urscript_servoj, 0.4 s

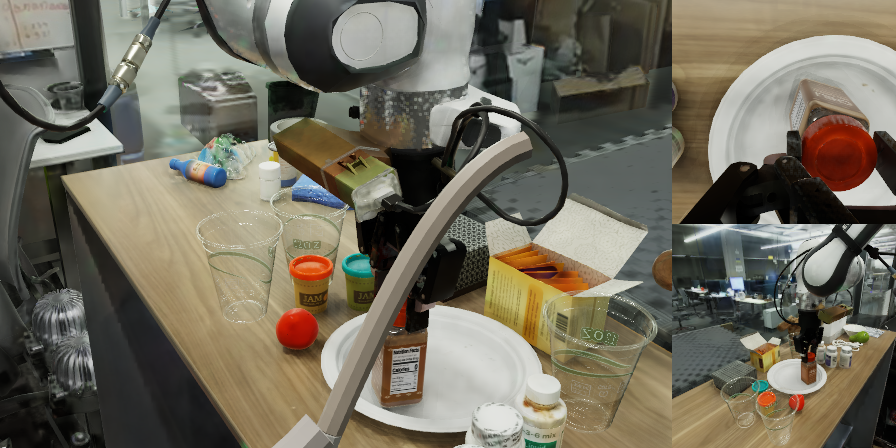R joints -3 17 4 -124 -1 139 1, 560 15 103, -1 1 -100, 0 100 1, 44. Camera 204 -490 472, 45 79 -42, 87 -50 0
servoj([-0.0514, 0.2887, 0.0700, -2.1700, -0.0255, 2.4343, 0.0186])
rq_move(118)

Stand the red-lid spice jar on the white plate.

servoj([-0.0431, 0.2962, 0.0687, -2.1635, -0.0405, 2.4463, 0.0343])
rq_move(244)
